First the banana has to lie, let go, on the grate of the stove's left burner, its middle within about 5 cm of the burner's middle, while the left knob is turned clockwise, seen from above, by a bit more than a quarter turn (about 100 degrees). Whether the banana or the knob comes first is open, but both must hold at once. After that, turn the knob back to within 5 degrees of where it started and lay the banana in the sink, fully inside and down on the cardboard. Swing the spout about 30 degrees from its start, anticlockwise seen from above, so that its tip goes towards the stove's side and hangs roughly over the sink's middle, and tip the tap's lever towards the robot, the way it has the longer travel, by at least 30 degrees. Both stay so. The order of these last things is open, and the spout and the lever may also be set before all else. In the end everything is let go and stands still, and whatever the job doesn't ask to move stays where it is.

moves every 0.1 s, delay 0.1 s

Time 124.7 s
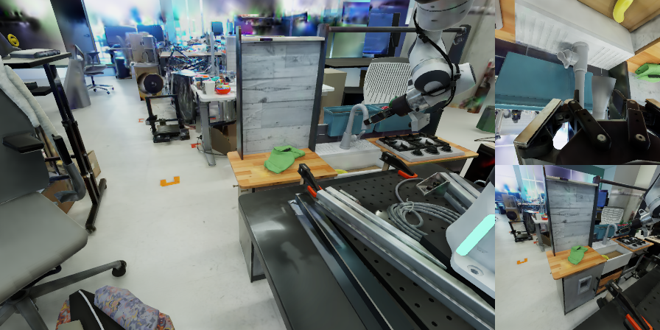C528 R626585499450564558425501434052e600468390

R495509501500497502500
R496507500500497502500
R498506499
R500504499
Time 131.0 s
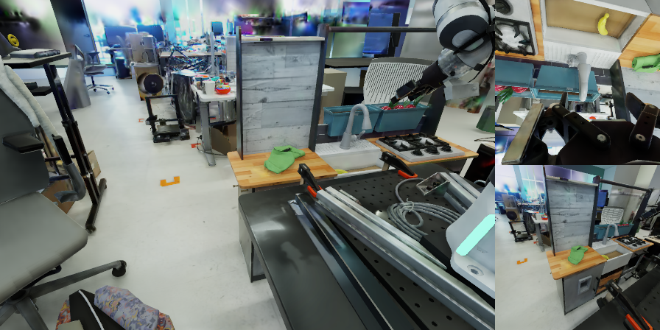C528 R635557471473575560409500459085e588431372

done
